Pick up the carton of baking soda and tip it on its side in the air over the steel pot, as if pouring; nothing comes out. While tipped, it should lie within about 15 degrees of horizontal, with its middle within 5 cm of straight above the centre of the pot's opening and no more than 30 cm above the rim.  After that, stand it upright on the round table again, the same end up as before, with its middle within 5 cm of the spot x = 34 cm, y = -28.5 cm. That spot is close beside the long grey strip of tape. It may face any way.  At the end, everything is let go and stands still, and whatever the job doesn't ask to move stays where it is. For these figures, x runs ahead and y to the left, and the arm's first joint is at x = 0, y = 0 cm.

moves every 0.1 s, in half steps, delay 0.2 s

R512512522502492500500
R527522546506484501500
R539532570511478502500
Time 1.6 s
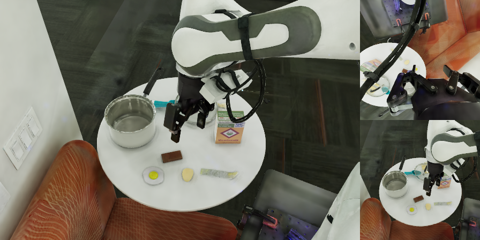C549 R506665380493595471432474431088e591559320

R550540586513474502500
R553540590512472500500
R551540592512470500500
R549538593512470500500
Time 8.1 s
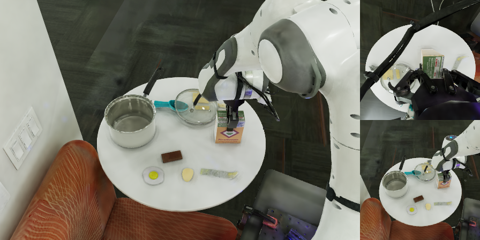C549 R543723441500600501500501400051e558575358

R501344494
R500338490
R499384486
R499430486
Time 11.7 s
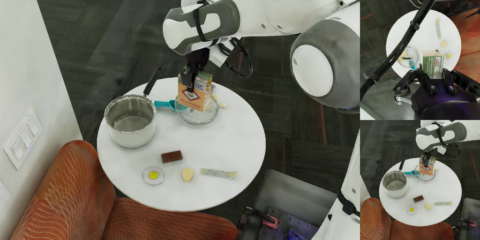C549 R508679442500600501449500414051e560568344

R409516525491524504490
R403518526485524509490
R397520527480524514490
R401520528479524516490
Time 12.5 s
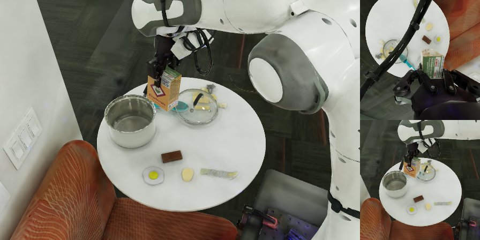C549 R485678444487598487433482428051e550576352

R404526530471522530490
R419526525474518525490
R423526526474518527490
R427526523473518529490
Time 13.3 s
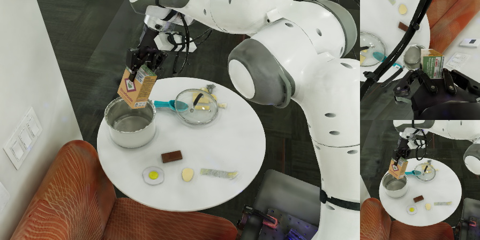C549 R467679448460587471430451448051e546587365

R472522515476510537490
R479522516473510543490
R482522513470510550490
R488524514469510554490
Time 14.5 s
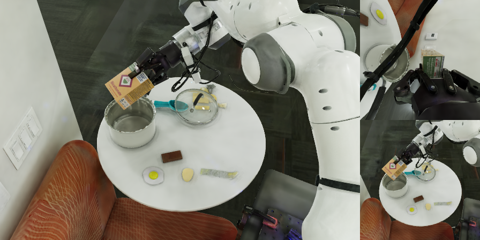C549 R464682447418527449476404487051e558604384

R488516523480506538490
R488512523489506526490
R490508522493506519490
R489502520495506515490
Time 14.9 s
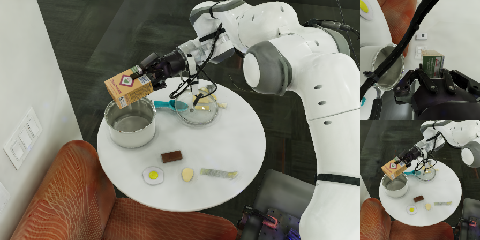C549 R464684448415512448489401495051e560611389

R491502518494506513490
R493506516494506513490
R496512513494506511490
R499514508496504509490
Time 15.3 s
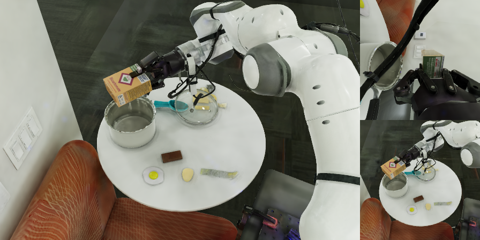C549 R463682449414508449493400496051e560615390

R501510506
hold
R498494500
R496492499
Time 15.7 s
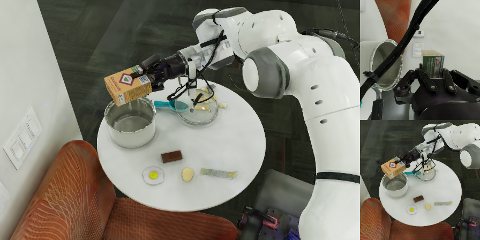C549 R463685451413504450497400498051e561618391

R497494496
R499498494
R501502494
R501502494
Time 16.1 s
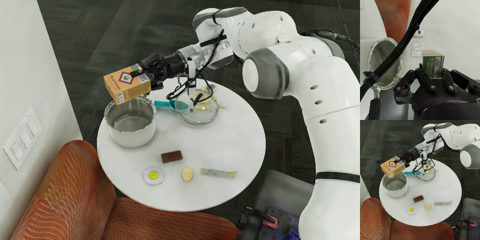C549 R462684451413504450497400497051e561618391

R501502494
R501502494
R501502494
R501500494505500485490
R501500496512500476490
R501498496520500462490
R502494498526500453490
R501492496529502446490
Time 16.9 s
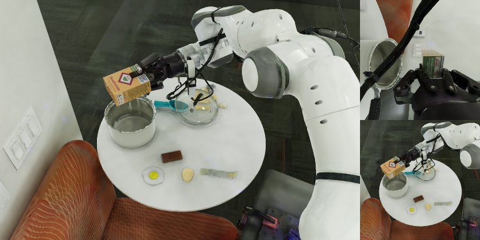C549 R462684451414511450491401493051e559614389

R501492496529502444490
R503494495529502444490
R508498497529500446490
R508502499531498448490
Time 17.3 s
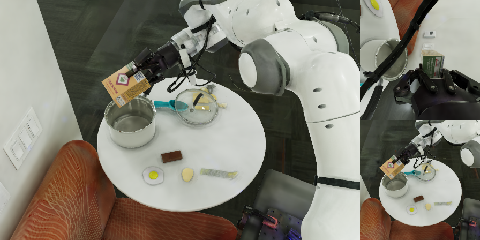C549 R461682450421539453467408479051e555603383

R508504501531496448490
R513504502532494450490
R514504501534490449490
R528502499534488451490
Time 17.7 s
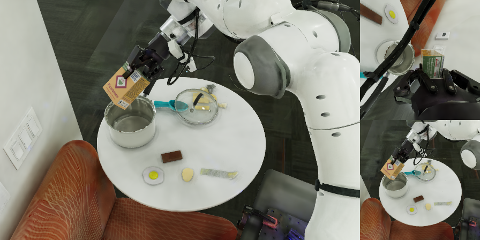C549 R462682449438566458445425463051e550595375

R540502497536486453490
R557500492537484457490
R571498487539482456490
R586496480538482461490
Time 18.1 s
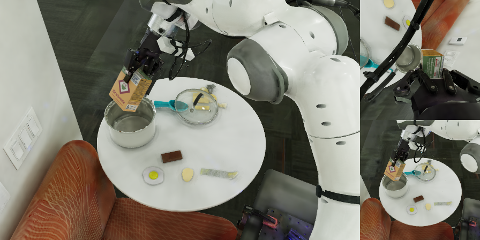C549 R465682447456582464435443449051e547590368

R595494475538480465490
R577494478530484474490
R581492473530482476490
R584492473531480478490
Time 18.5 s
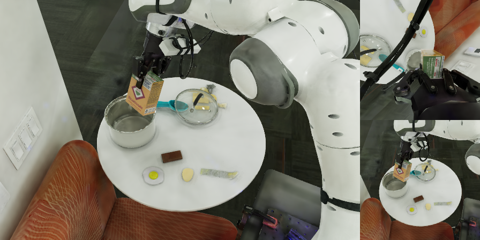C549 R477683443476593474432465435051e547582360

R579494478531480480490
R581492473531476482490
R584488473533472482490
R579488476532472484490
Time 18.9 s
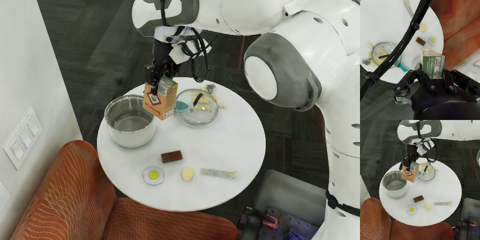C549 R489683439489598483434480427051e551575352

R581486475526470489490
R583484475523468494490
R589482476521466494490
R569482486520472496490
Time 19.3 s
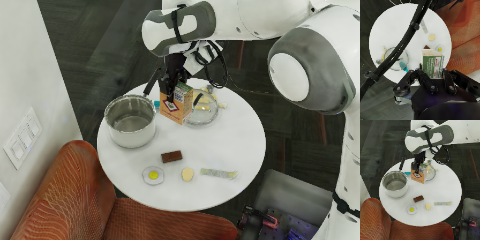C549 R501684433498600492442492419051e558569345

R567482486516470501490
R569486486513468504490
R577488486513464504490
R564486495511470504490
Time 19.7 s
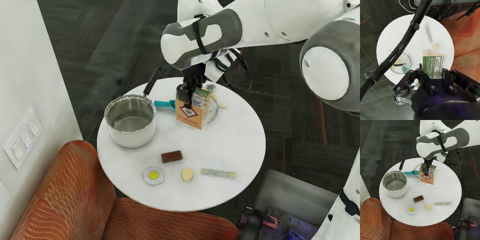C549 R513685428501600495451496413051e566564340

R564494495511470504490
R566500496511468504490
R575508497513466504490
R562504503513470504490
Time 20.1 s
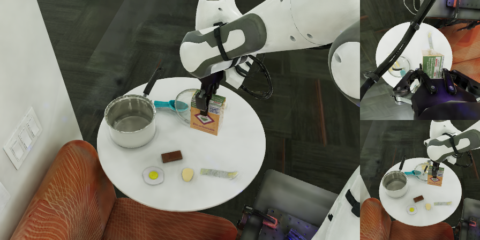C549 R525688423501600495463496407051e574562336

R554518507513472504490
R545532510511474504490
R545548512511472504490
R534538520511476502490
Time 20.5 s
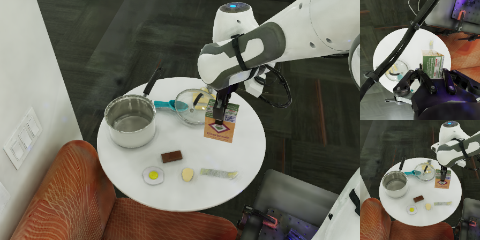C549 R534694419501600495473496404051e578561334

R519550527511482502490
R504560536511486502490
R495576541511488502490
R496564543510488500490
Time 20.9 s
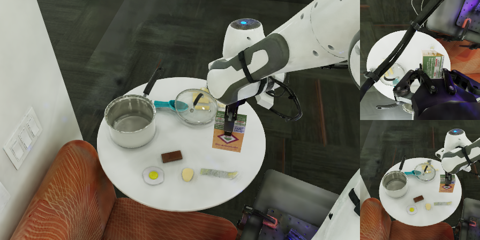C549 R539703416500600496479496402051e575562337

R494566544510490500490
R490560545510490500490
R487556543511492502490
R489548543510492500490
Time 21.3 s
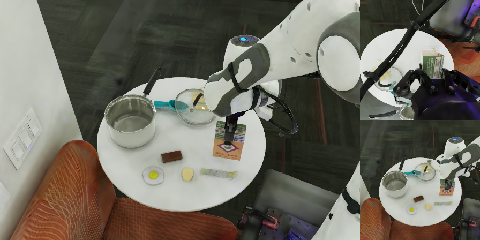C549 R539714416500600496480496402051e568565342

R492532544510492500490
R492524546511492502490
R488518549509492503490
R488514549509492503490
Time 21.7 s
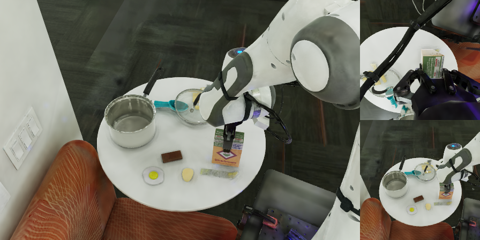C549 R539720416501600496480497402051e563567345

R488514549509492503490
R486514549511492502490
R486516547509492503490
R488516547509492503490
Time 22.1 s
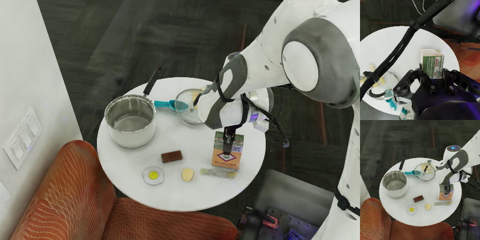C549 R539723416501600496480496402051e561569347

R488514545509492503490
R490514545508492501490
R489514543508492501490
R489514543508492501490
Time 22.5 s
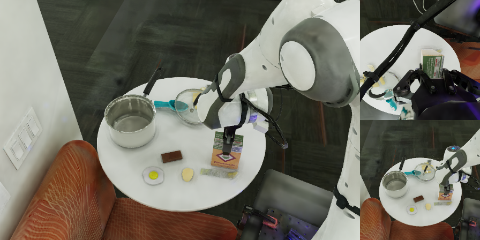C549 R539723416500600496480496402051e561569348

R489514543508492501490
R489514543510492500490
R489514543510492498490
R489514543510492498490
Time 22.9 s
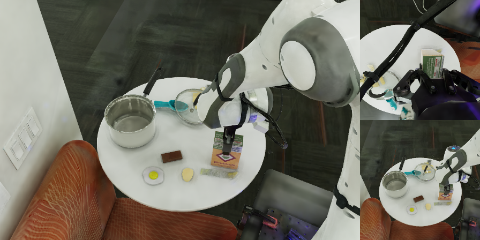C549 R539723417500600497480497402051e561569348

R492514536506494499490
R495512531506494499490
R498512525
R501512516
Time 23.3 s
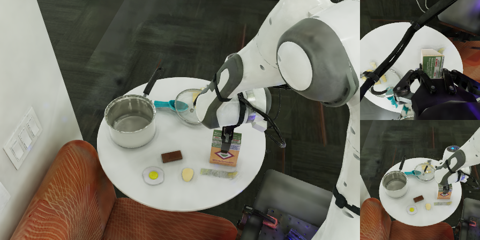C549 R537723420499600500483499402051e560570349

R504512509
R503512508
R505512507
R505512505
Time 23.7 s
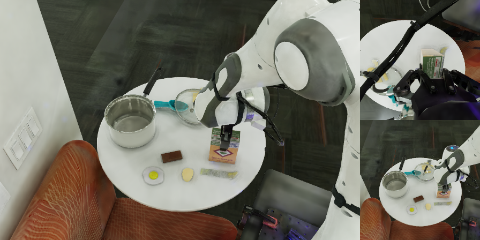C549 R537723421499600500483500401051e559570350

R505512505
R505512505
R505512505
R505512505
R505512505
R505512505
R505512505
R505512505500500498537
R505512505500500498537
R505512505500500498537
R503508504500500498530
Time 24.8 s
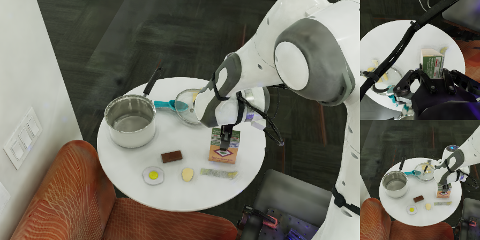C549 R538724421500600500483500401062e559571351

R500498502500500500521
R496490501500500502512
R496484499
R497486494
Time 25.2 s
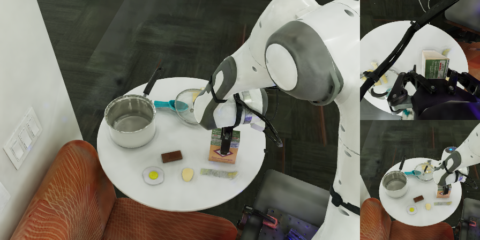C549 R538726422501600500483500401088e557572352

R499488492
R501488492
R500492490
R502494489
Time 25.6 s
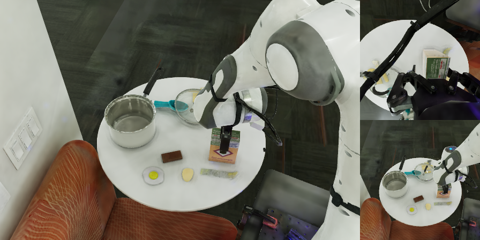C549 R537725423500600501483501401088e558572352

R504498489
R504500491
R501478494
R498454498
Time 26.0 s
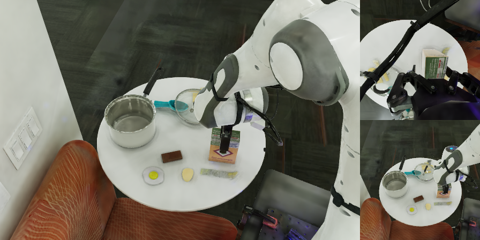C549 R538725422500600501483501401088e559571350

R492414501
R491380504
R486370501
R484374499
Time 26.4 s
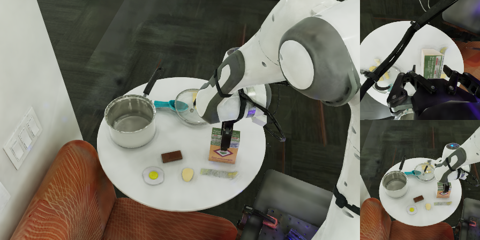C549 R537717422499600500485499401088e564568346

R489414498
R496454499501504496500
R500486502501504494500
R502504502501504494500
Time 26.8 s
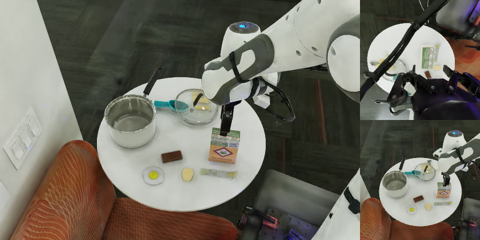C549 R535700422497600500485499401088e573563338

R503510504503504491500
R501508506503504493500
R499508508503504493500
R499506508
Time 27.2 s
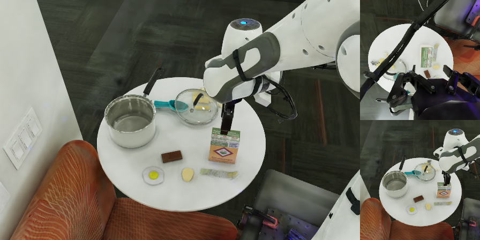C549 R535700421499600499484499401088e575562337

R500504510
R500502510
R498500513
R498498511
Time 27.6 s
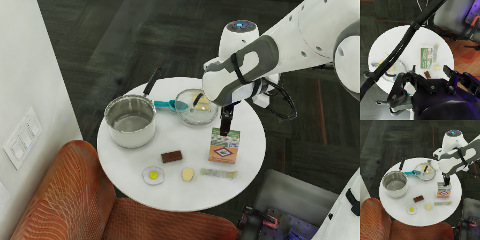C549 R536701421500600500483500401088e574562337

R497500509
R499500504
hold
hold
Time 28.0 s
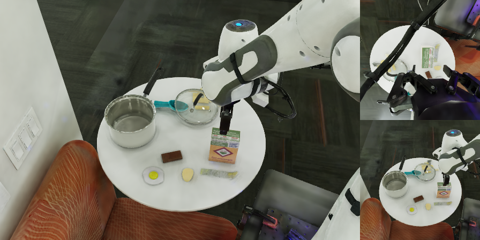C549 R535701422500600500483501401088e573562338

hold
hold
hold
hold
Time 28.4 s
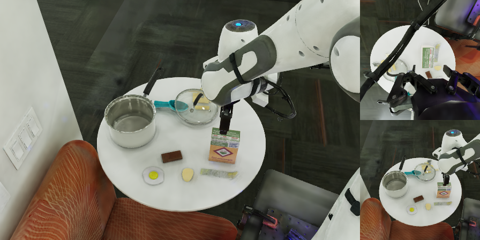C549 R535701422501600501483501401088e573562338

hold
hold
hold
hold
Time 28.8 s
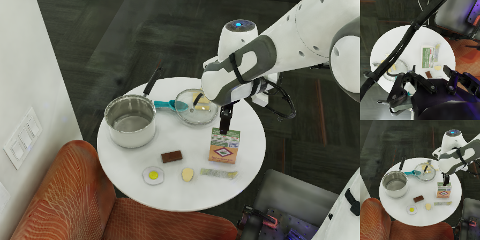C549 R535701422501600501483501401088e573562338

hold
hold
hold
hold
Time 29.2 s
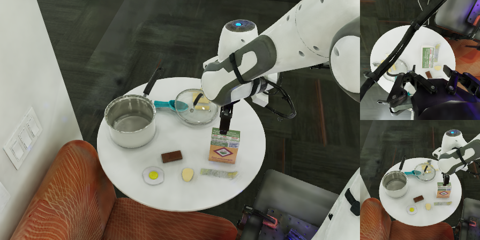C549 R535701422501600501483501401088e573562338

done
